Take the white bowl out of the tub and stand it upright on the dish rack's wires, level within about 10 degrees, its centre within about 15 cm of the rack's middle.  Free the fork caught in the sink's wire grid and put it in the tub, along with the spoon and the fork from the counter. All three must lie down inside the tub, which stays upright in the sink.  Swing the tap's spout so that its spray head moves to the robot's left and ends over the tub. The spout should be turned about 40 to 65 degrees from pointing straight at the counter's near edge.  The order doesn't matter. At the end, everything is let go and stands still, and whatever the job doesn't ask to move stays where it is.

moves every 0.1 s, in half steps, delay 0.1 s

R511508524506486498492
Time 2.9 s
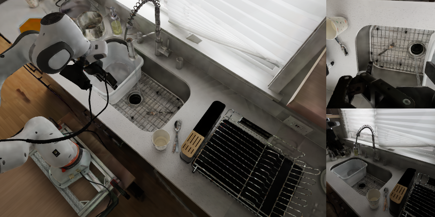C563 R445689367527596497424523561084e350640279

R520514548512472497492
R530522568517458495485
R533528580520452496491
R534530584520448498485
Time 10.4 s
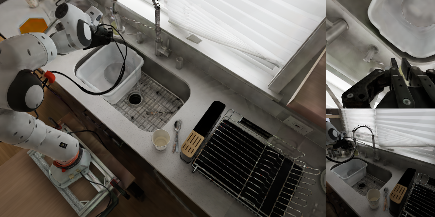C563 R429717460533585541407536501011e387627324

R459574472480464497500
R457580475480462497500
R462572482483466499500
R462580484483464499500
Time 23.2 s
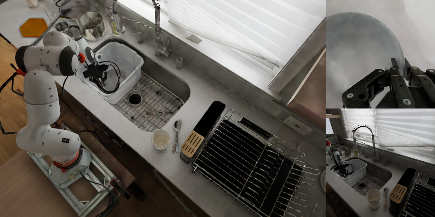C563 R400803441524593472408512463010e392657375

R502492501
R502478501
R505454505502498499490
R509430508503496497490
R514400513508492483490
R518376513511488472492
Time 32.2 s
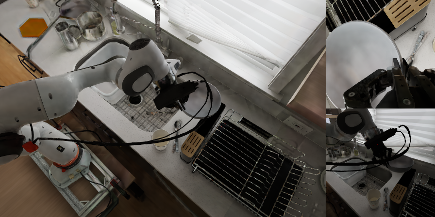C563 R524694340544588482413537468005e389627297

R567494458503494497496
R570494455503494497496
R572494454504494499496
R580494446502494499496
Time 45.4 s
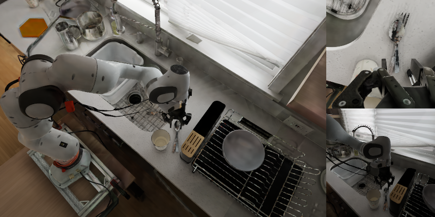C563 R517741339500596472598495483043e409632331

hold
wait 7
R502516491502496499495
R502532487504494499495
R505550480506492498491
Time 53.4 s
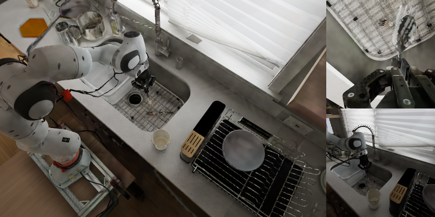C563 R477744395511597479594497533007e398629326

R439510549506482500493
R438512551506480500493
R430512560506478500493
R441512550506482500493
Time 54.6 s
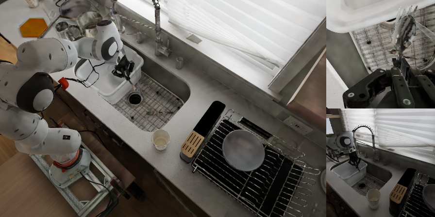C563 R450745416516598484582496557007e394628328

R440522559505482505493
R439522563505482505493
R432522574505480505493
R445520563504482505493
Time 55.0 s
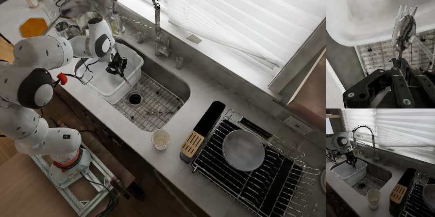C563 R440746423517598486577495564007e392629331

R443520568504482507493
R441520571504480507493
R433520579504476507493
R444520568504480505493
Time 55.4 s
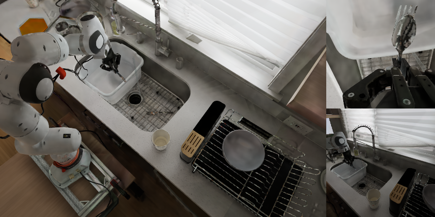C563 R431747430518598488571496570007e391630334

R443530568504478507493
R443540570502476508493
R436548574502474508493
R451542562502478508493
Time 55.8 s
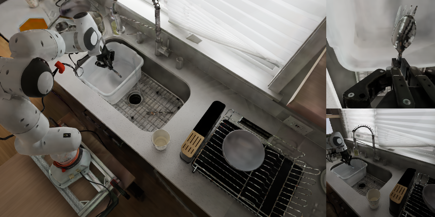C563 R423749438518598490564496577007e389631339

R461564553502486506493
R473582543504492505493
R478600540504494507493
R483584534502496508493
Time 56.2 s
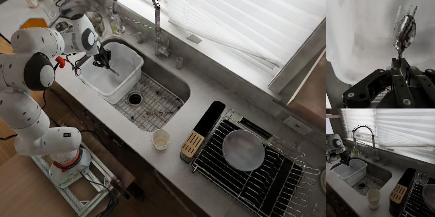C563 R418757443519598491560496580007e387634346

R487590527502498506493
R491594526504498505493
R493602525504498505493
R491588521504500507493
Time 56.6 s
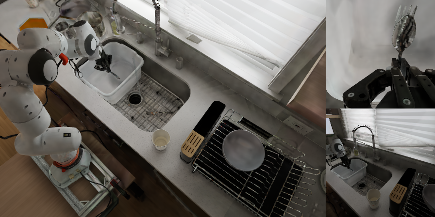C563 R417769444519598491559496581007e386638353

R493592519504500507493
R493596521504500507493
R495604520504500505493
R495614520504500505493
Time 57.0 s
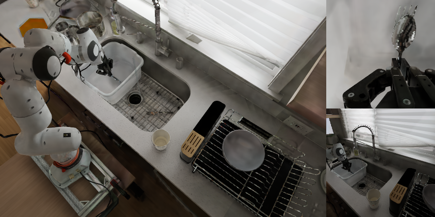C563 R416780445519598491558497581007e386642360

R495618520504502505493
R495598520504502505493
R496590522505504505493
R496578522506504507493
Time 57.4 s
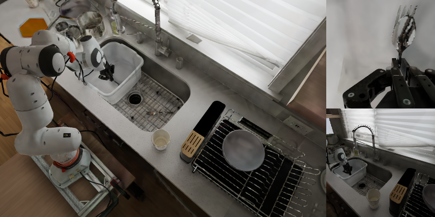C563 R416794445519598490557497582007e385648368

R495564520506504507493
R497558518506504507493
R498552515505504505493
R498548515504504505493
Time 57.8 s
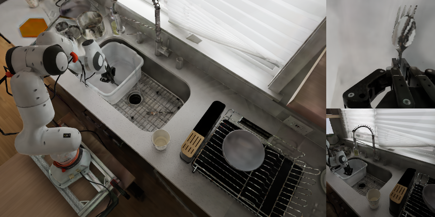C563 R416800446519598491557497582007e385653372

R496546514504504505493
R496538514506504507493
R496536514506504507493
R497536511506504507493
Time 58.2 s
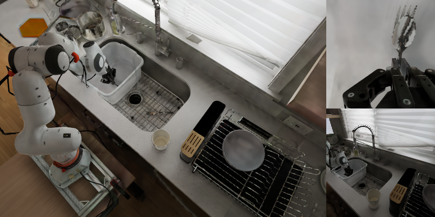C563 R416804446519598491557497582007e385655374

R497536511505504505493
R497538511504504505493
R495532512504504505493
R495528512506504507493
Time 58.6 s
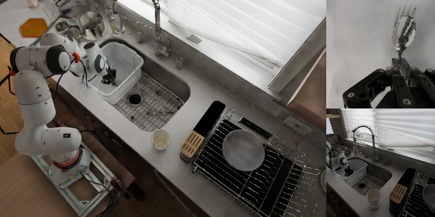C563 R416806446519598490557497582007e385656375

R495522512506504507519
R496520509506504507519
R496518509504504505518
R496518507504504505509
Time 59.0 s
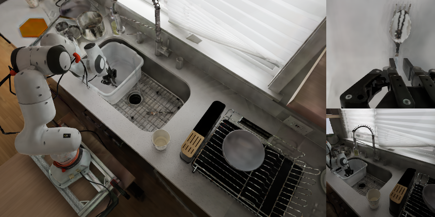C563 R416807447518598491558497581024e386657376

R498518507504502505500
R499514504
R501510502
hold
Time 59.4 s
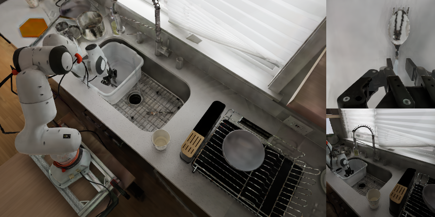C563 R416809447516598492560496580025e386658376

hold
R498496501
R498496501
hold
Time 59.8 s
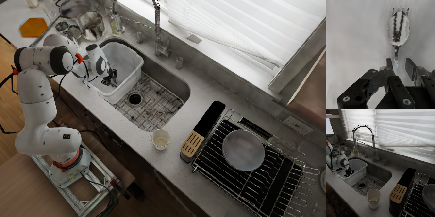C563 R416809448516598492559497581025e387659377

R499496498
R499498496
R499498496
R499498496
R499498496
R499498496
R499498496
R499498496
R499498496
R499498496
R499498496
R499498496
R499498496
R499466496
R501432496
R506388492501496502500
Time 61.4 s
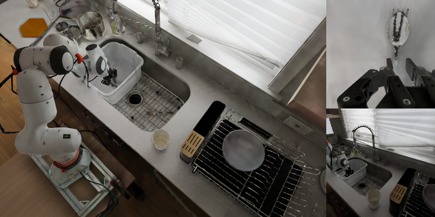C563 R415808448516598493559496581025e387656375

R511354487500492506500
R518336476501484512509
R524332466501478518509
R532336458503474524514
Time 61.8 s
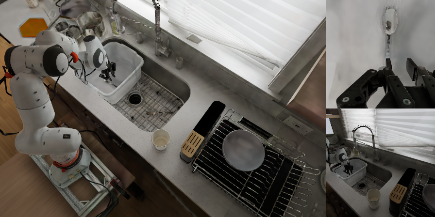C563 R417787448512599494553498584035e389646364

R536342452503470526507
R553360439504466528510
R569378428506464529500
R576418424505466526500
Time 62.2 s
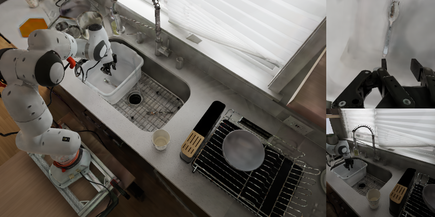C563 R424765442499600497539503592046e393636349

R578452424504472522500
R573476429504474520500
R552492448502482514500
R555500451501484512500
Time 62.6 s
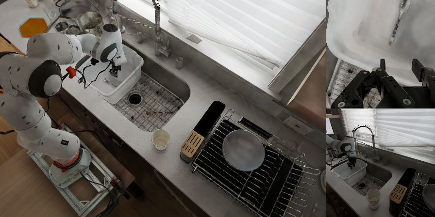C563 R436758432488599499526504596046e396632340

R560502449501484512500
R571502442502482514500
R562502453501486510500
R565502452501486510500
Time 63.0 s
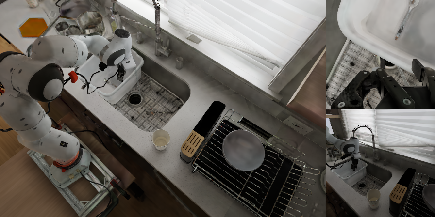C563 R444758424482598499517504598046e399632339

R567502452501486512500
R576502447500484515500
R568502460499488513500
R574502460499486513500
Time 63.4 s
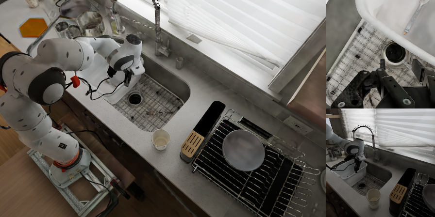C563 R452758416475597499510503599046e401632338

R578506461499484513500
R587510454499482513500
R576510466499488511500
R579518463499486513500
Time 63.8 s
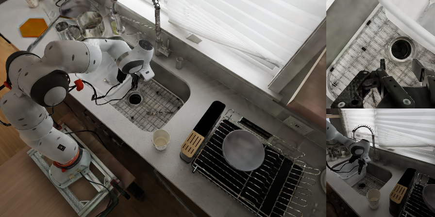C563 R460758408470595498501502600046e405634338

R581524462500484515500
R589528456501480516500
R577526465499486513500
R577540465497488511500
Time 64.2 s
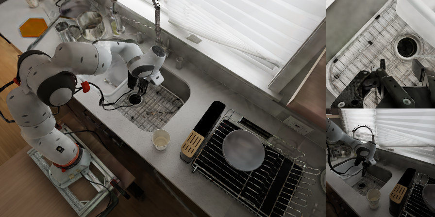C563 R469760401463593497492500600046e410637341

R574554468496488509500
R576566466496488509500
R565556473496492507500
R560568479497496505500
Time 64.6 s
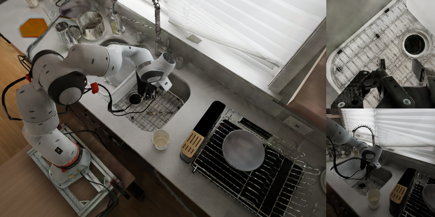C563 R476767396459591495486499599046e417641345

R553578483
R552586485
R549576488
R546574493
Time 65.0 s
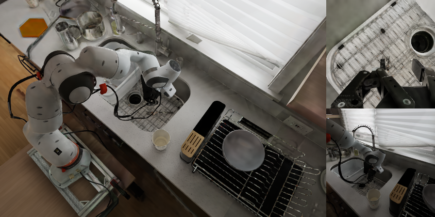C563 R479776393457590495485499599046e422646349

R541566499
R540560501
R536556502
R535550500
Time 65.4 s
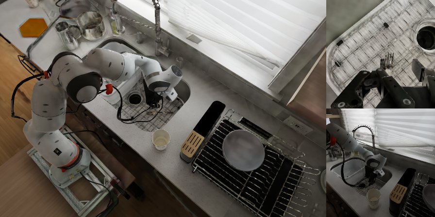C563 R481784393457590494485499599046e425650352

R534544501
R534538501
R532536501
R532534501
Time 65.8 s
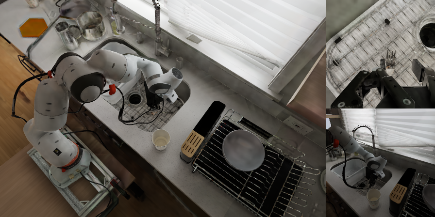C563 R482788392457590494485499599046e427653353

R530536502
R530530502
R530526502
R528520502
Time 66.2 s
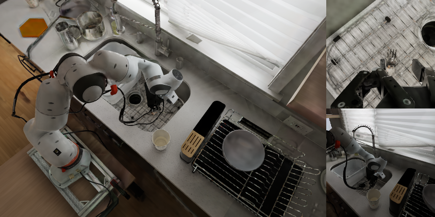C563 R482790392457590494485499599046e428654354

R528518502
R528516502
R527516501
R523516500
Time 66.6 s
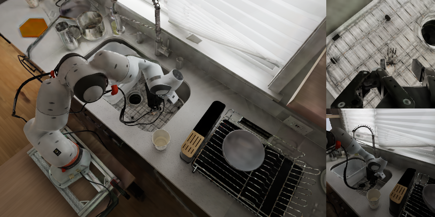C563 R484791393458590494485499599046e429655354

R516512499
R508508500
hold
hold
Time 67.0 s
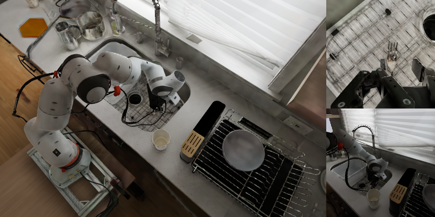C563 R486793393458591495486499599046e430656354

R498496499
R499496496
R499496496
R499496496
R499496496
R499496496
R497496497
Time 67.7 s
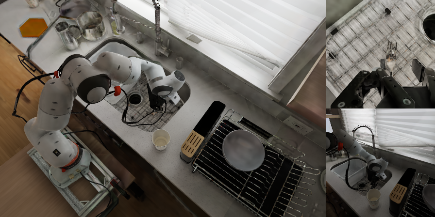C563 R486793393458591494485499599046e430657354

R497496497
R498496499
R489512497
R479526498
R468544497
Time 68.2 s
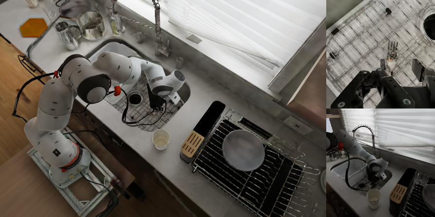C563 R486793392458591494485500599046e430657355

R462560496
R460568497498504501500
R460572497
R465570500
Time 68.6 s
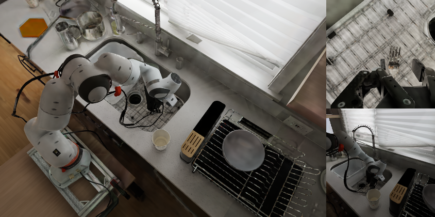C563 R481800391459591493485501599046e431658356

R467566501
R474554503
R478544504
R485530504
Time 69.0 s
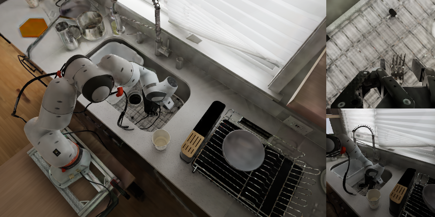C563 R477808391459591492485502599046e432660357

R489520505
R491514507
R493512506
R493512506504502501460
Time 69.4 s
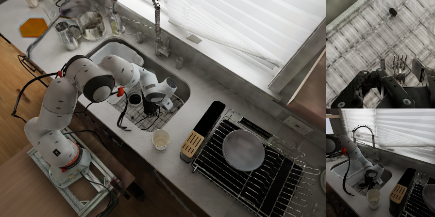C563 R477809391459591493486502599046e432661358

R493512504504502501460
R496510501502500501460
R498506499502498501466
R501502498502498499475
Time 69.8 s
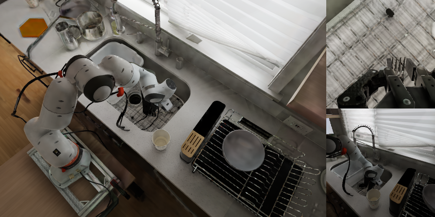C563 R476810392458591494488501599023e432662358

R502502499502498499477
R501502498500498500477
R501502498500498500477
hold
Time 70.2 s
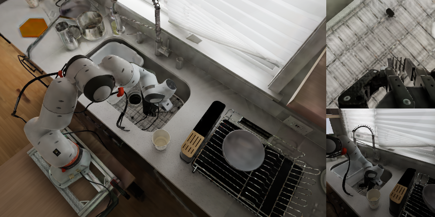C563 R476810392458591495487500599023e432662358

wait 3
R491492496499500504490
R480482495498500509490
R465466493498500515490
R450450491498500521490
